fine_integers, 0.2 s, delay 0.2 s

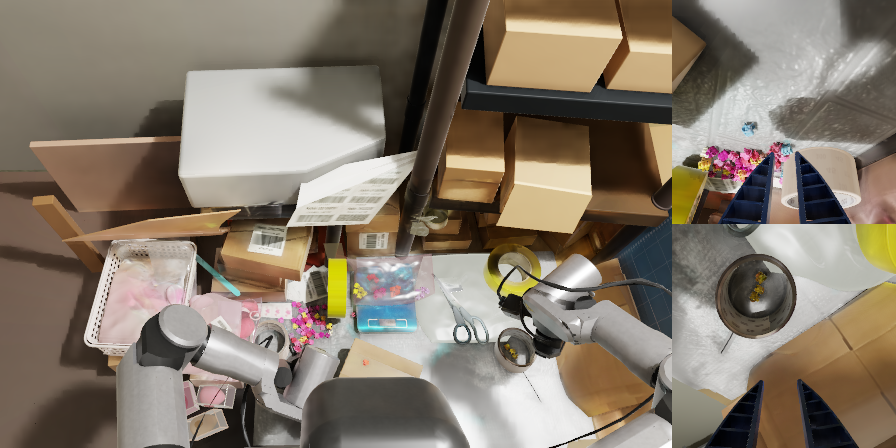R 344 -458 133, -2 -27 -96, 83 -54 13, 30. L 332 81 41, 37 11 -92, -43 90 -6, 18. Camera 0 25 1307, 47 -2 -88, -2 -100 2
34399,-45781,13289,25590,13722,-2082,2969,33189,8110,4109,-6177,26700,371,1785

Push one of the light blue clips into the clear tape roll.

34381,-45768,13282,25578,13722,-2096,3014,34018,8277,1663,-6188,26717,387,1854
